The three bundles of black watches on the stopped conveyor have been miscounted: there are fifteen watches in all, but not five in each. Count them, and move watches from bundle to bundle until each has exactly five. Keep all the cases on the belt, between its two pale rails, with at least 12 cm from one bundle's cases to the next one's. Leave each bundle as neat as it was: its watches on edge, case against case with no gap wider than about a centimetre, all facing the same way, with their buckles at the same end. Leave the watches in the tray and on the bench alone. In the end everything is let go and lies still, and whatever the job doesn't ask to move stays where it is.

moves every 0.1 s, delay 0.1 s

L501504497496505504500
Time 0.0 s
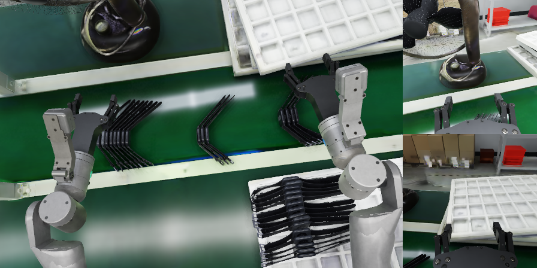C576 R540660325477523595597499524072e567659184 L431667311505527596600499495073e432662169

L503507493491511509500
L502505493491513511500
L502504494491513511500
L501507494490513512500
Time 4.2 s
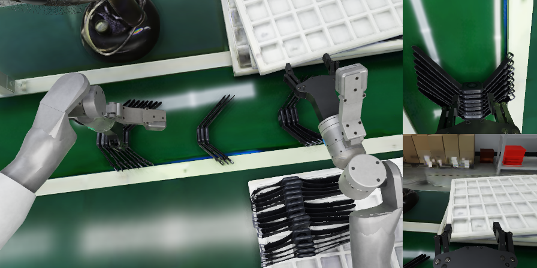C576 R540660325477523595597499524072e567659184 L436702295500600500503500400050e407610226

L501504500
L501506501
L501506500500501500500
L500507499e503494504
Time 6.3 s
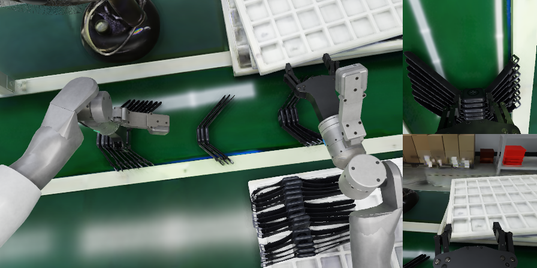C576 R540660325477523595597499524072e567659184 L437707295500600500502500400043e409607228

L500502499500500500495
L500502499499500500495
L500502499499500500495
L503497499500500500505
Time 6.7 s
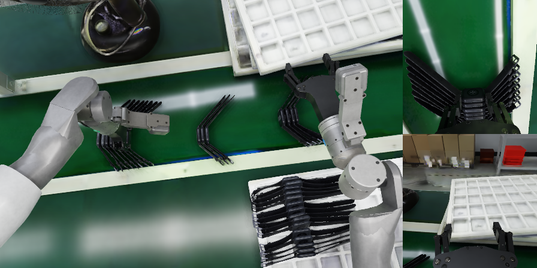C576 R540660325477523595597499524072e567659184 L437707296500600500502500400043e409607228

L507491499
L519487500500499499500
L527486501500497499500e511489508
L536490500e517491511
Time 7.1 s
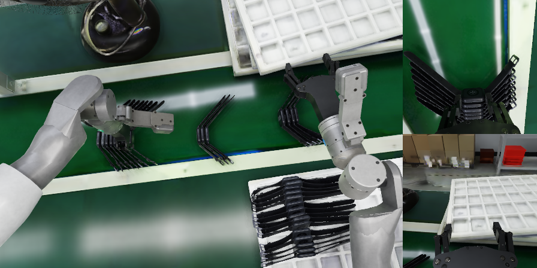C576 R540660325477523595597499524072e567659184 L444703295502600499505499400043e411605230

L535494502500499501500
L529498500
L528499500500498500500
L529501500500497500500
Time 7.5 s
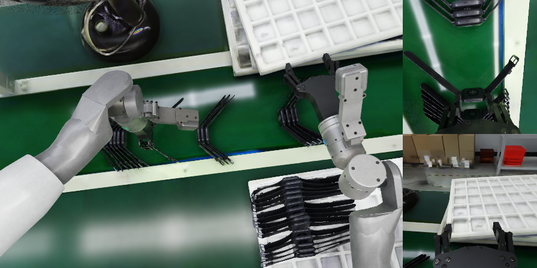C576 R540660325477523595597499524072e567659184 L456702295500600500507500400043e418604233

L530501501
L517501501
L512501501500498500500
L513502501
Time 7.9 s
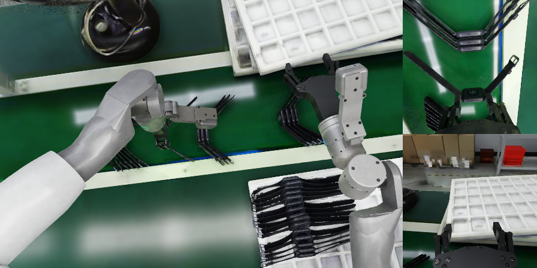C576 R540660325477523595597499524072e567659184 L464702296500600500508500400043e423605235

L516502500
L512501501
L509501501500499500500
L509501500
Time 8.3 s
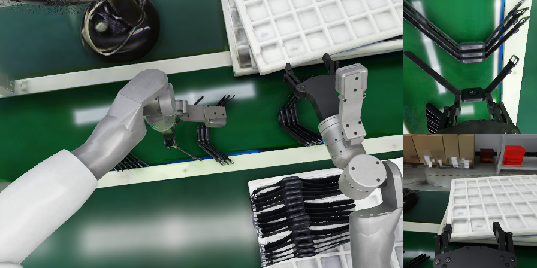C576 R540660325477523595597499524072e567659184 L469703296500600500509500400043e428606236

L509501500500499499500e508497502
L509501501e508496502
L505500503500499501500
L504499502
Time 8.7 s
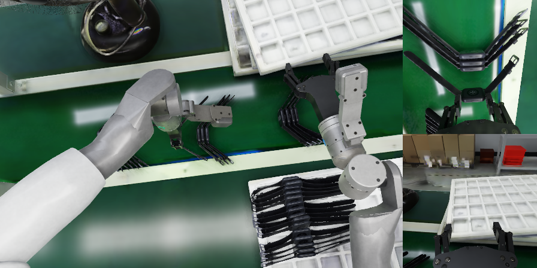C576 R540660325477523595597499524072e567659184 L472703296500600500510500401043e430605236

L501499500
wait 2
L503502499
L506505499500501500500
L509507498
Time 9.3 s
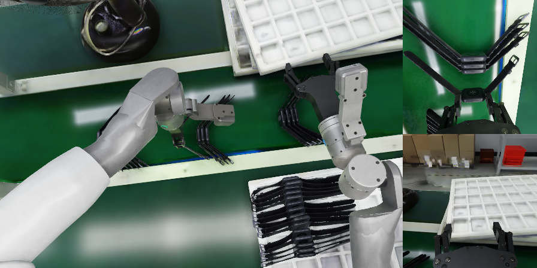C576 R540660325477523595597499524072e567659184 L474704296500600500510500401043e432606237

L509507498500502500500
L509506499
L509505500500502500500
L506503500
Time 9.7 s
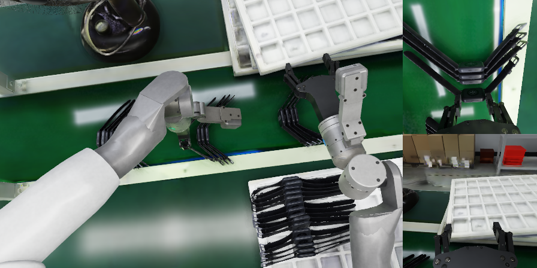C576 R540660325477523595597499524072e567659184 L477706296500600500508500400043e435607237

L505502500
L506503500
L507503499
L506502499
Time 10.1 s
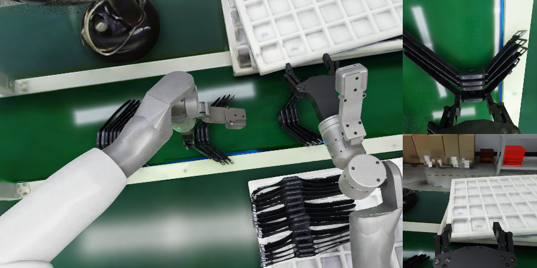C576 R540660325477523595597499524072e567659184 L479706296500600500507500400043e438608237

L505502500
L503502499
hold
hold
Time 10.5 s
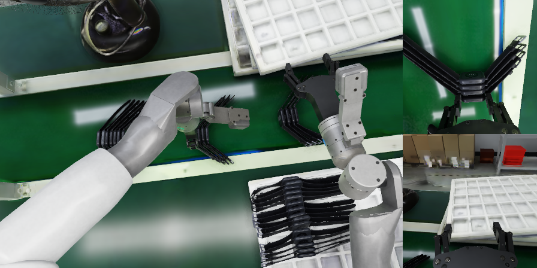C576 R540660325477523595597499524072e567659184 L481707296500600500507500400043e439608237

hold
L500501499500500500514
L500500499500500500507
hold
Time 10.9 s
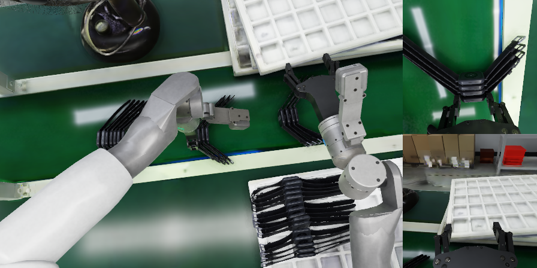C576 R540660325477523595597499524072e567659184 L481707296500600500507500400051e439608237

hold
hold
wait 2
L497491501
L493482501500501500500
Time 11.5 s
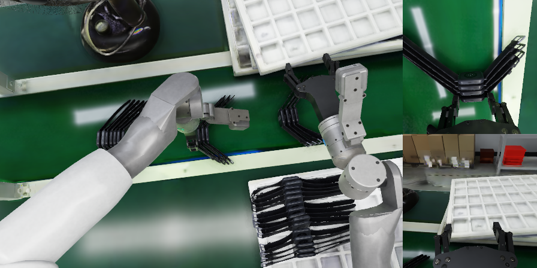C576 R540660325477523595597499524072e567659184 L480706296500600500507500400050e437607237

L482478501
L472480501500501500500
L476486501
L475491501500502500500
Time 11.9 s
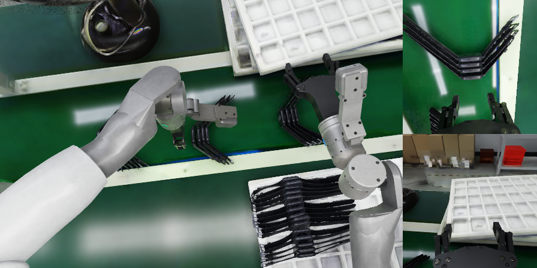C576 R540660325477523595597499524072e567659184 L471699296500600500506500400050e428603236

L469494499
L466495500
L468497499
L466498499500502500500
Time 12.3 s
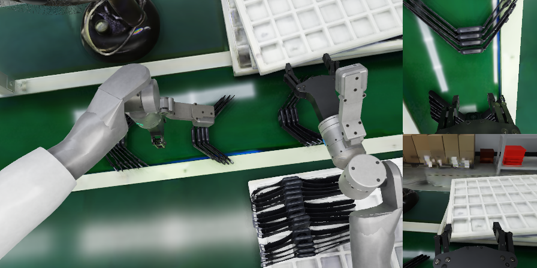C576 R540660325477523595597499524072e567659184 L461697296500600500505500400050e421600235

L468499500
L468499499
L466500499
L467500500499501500500e486491494
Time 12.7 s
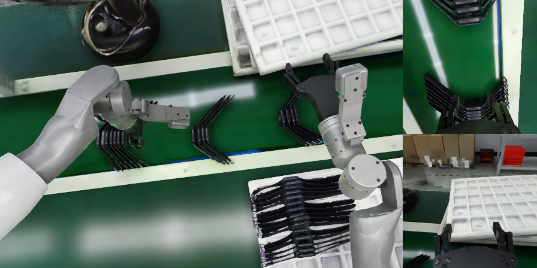C576 R540660325477523595597499524072e567659184 L446697296500600500503500400050e412598231

L472501499e490492496
L473501501
L477502501
L483502501
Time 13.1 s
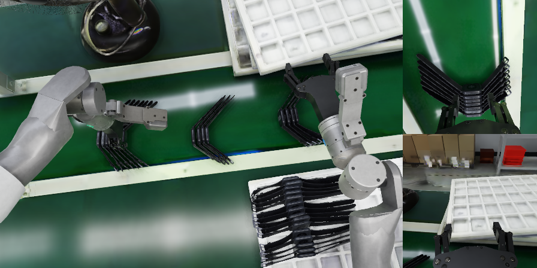C576 R540660325477523595597499524072e567659184 L436697295501600499502499400050e408596229

L486502500500501501500
L489502500
L494504500
L497506500
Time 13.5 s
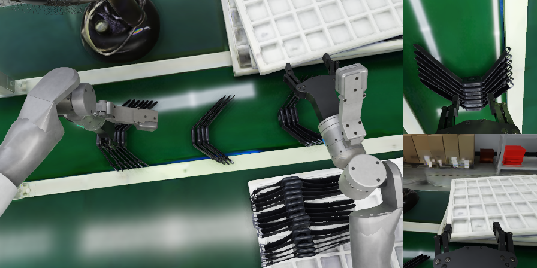C576 R540660325477523595597499524072e567659184 L432698296500600500501500400050e407597229

L498508499
L500509499
L500509500
L500506500e503498502
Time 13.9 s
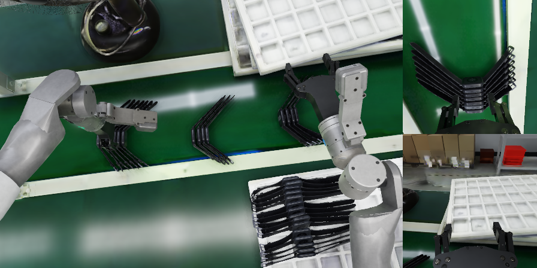C576 R540660325477523595597499524072e567659184 L432701296500600499501499400050e407598229

L500502499e502496502
hold
hold
hold
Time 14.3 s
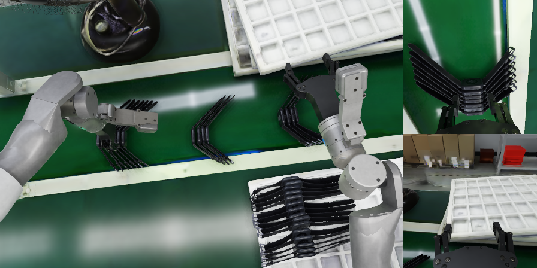C576 R540660325477523595597499524072e567659184 L432702295500600499501499400050e408598229

hold
L500503500
L500505500
L500508500
L500508499
L500508499
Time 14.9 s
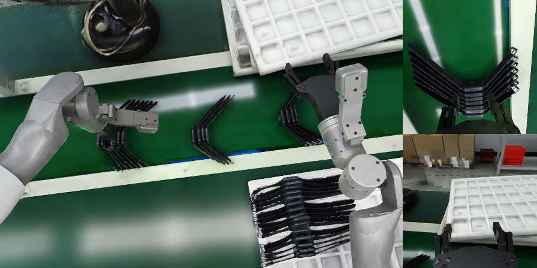C576 R540660325477523595597499524072e567659184 L432704296500600500501500400050e408599230

L500508499
L500508499
L500507499
L500505499
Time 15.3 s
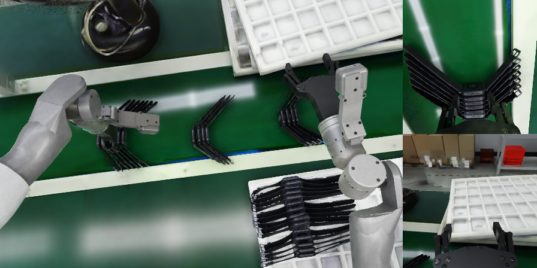C576 R540660325477523595597499524072e567659184 L432706296500600500501500400050e409600230

L500504499
L500503500
L500503500
L500504499
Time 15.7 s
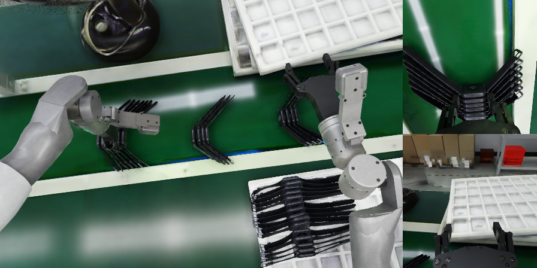C576 R540660325477523595597499524072e567659184 L432707296500600500501500400050e410601230

L500500500
hold
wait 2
L500501500500500500488
L500502500500500500488
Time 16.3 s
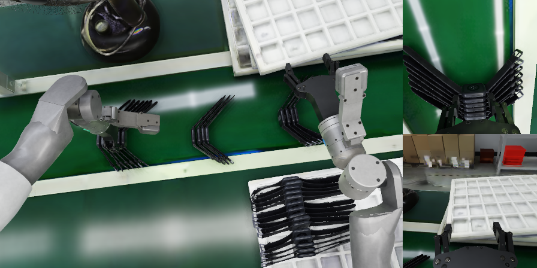C576 R540660325477523595597499524072e567659184 L432707296500600500501500400046e410601230

L500502499500500500492
L500503499500500500494
L500503499500500500495
L500503499500500500495
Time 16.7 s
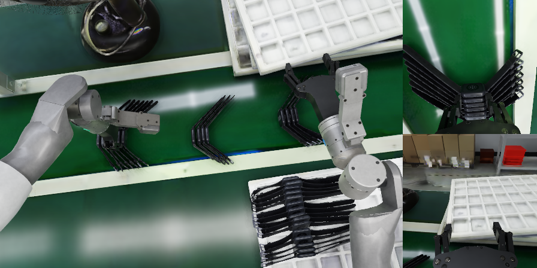C576 R540660325477523595597499524072e567659184 L432707296500600499501499400043e410600230

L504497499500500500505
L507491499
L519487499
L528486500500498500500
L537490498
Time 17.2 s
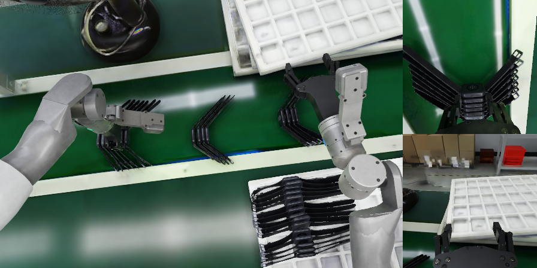C576 R540660325477523595597499524072e567659184 L438703295499600499503499400043e411599231

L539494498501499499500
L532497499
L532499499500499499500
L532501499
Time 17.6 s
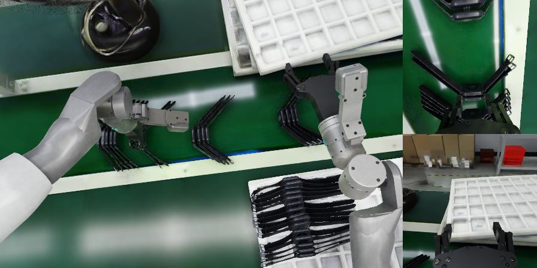C576 R540660325477523595597499524072e567659184 L451702295500600500505500400038e416599233

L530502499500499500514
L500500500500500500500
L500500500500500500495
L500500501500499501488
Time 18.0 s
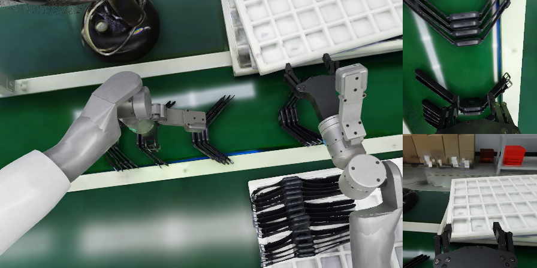C576 R540660325477523595597499524072e567659184 L456702295499600500505500400047e420600235

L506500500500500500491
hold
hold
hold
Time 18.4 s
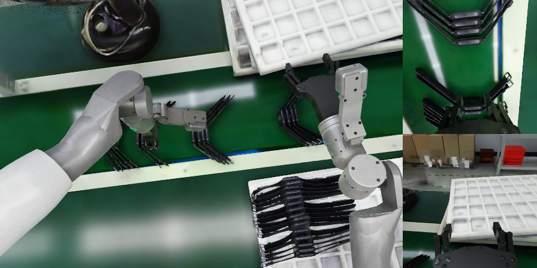C576 R540660325477523595597499524072e567659184 L457702295499600500505500400038e420599235

hold
L490498500500500499512
L480496500500501499512
L476495501500501500508
L480496500
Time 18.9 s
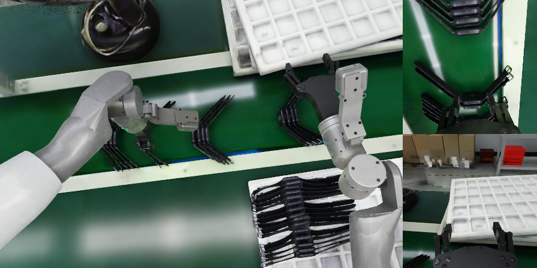C576 R540660325477523595597499524072e567659184 L451701295500600499504499400049e417599233

L484497500
L487497500
L490497500
L491497500
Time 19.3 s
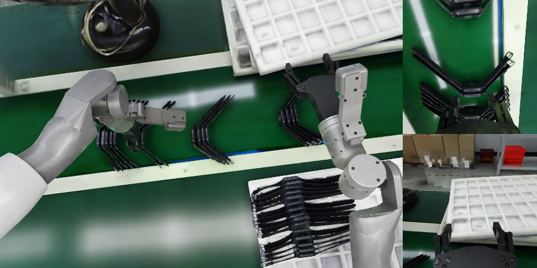C576 R540660325477523595597499524072e567659184 L446700295500600499504499400049e413598232

L494498500
L497502500
L499506500
L499508500
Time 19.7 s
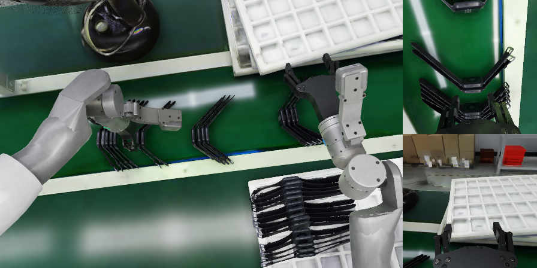C576 R540660325477523595597499524072e567659184 L445700295500600499504499400049e413597232

L499506499
L499503500
hold
hold
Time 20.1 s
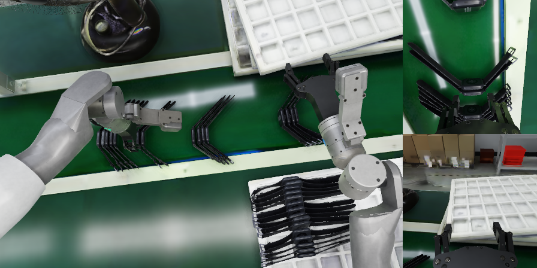C576 R540660325477523595597499524072e567659184 L445702295500600499504499400049e413599232

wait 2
L501503499500501500500
L501505499
L500506499
L500506500500501500500
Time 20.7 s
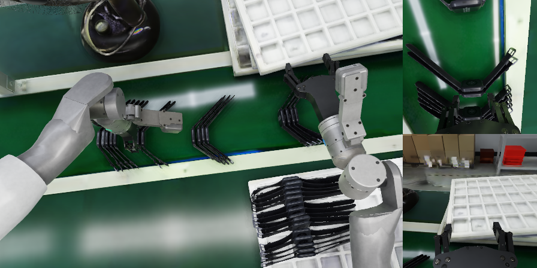C576 R540660325477523595597499524072e567659184 L445704295500600499503499400049e413599232

L500506500
L500506500
L499506500
L500505500
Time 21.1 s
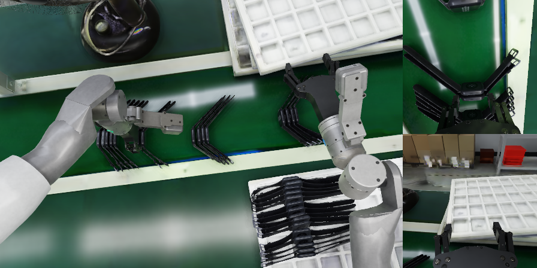C576 R540660325477523595597499524072e567659184 L445706295500600499503499400049e414601232

L500504500
L500503500
L499502500
L500502500
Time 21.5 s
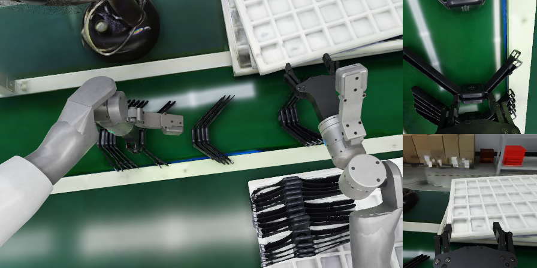C576 R540660325477523595597499524072e567659184 L445707295500600499503499400050e414601232

L500500500
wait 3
L500501500500500500488
L500501500500500500488
L500502499500500500492
L500502499500500500495
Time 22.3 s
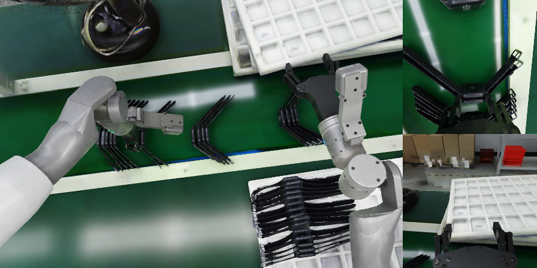C576 R540660325477523595597499524072e567659184 L445707295500600500503500400043e415601232

L500502499500500500495
L501502499500500500495
L504496499500500500505
L507490499
L518485500500499500500
L527484502
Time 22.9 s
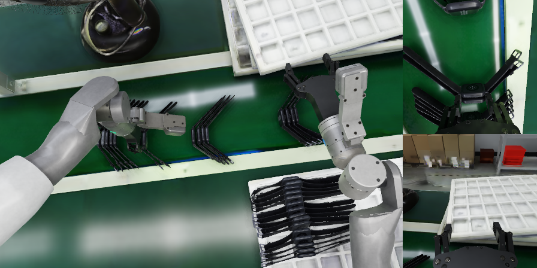C576 R540660325477523595597499524072e567659184 L447705294499600499504499400043e416600233

L535490501500499499500
L531495501
L525498501500498499500
L514499500
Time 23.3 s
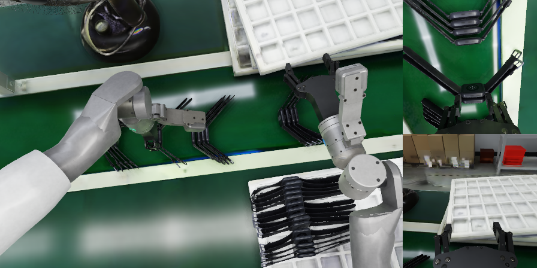C576 R540660325477523595597499524072e567659184 L459702294500600499505499400043e421600235

L512500501
L512501502
L514501501
L510500502
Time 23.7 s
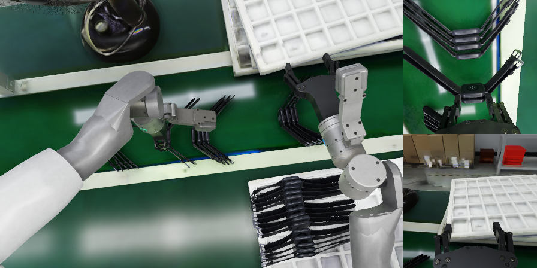C576 R540660325477523595597499524072e567659184 L464703294500600499506499400043e424601236

L509500502
L509500501500499500500
L509500501
L509500501
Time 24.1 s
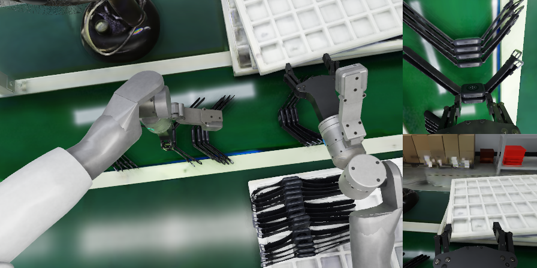C576 R540660325477523595597499524072e567659184 L467703295500600499506499400043e427602236

L506500501
L503500500
hold
hold
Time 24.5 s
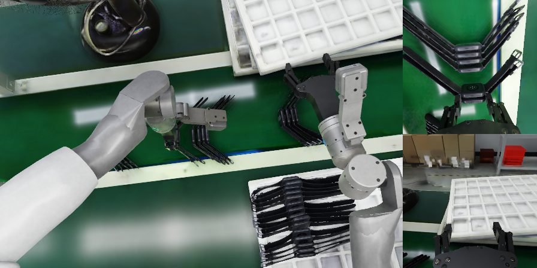C576 R540660325477523595597499524072e567659184 L468703295500600499506499400043e428602237

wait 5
L504503501
L508507501500499500500
L512508500
L511506500
L508504501
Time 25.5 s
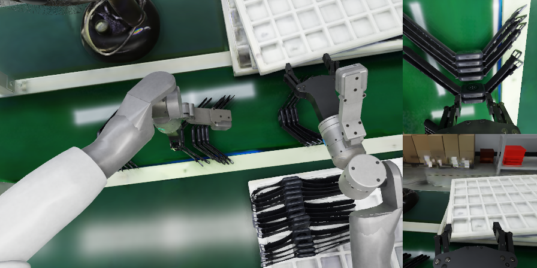C576 R540660325477523595597499524072e567659184 L472706295500600499507499400043e432604237

L507503501
L508502501
L507502501
L506502501
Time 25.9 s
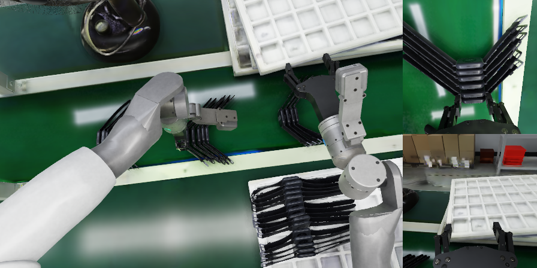C576 R540660325477523595597499524072e567659184 L475707295500600499507499400043e434605237

L505501501
L504500500
hold
hold
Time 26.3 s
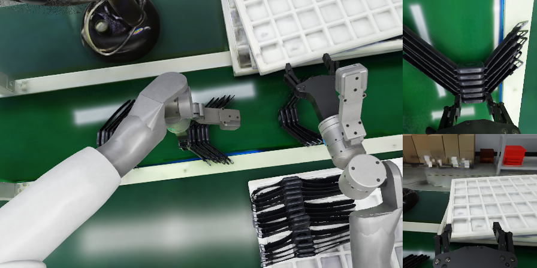C576 R540660325477523595597499524072e568659184 L476707296500600499508499400043e436606237

hold
R491504496496495495500 L501500500500500500514
R483508491492490490500 L501500500500500500507
R478506490492487488500 L496491500
R478506490493487488500 L492483500
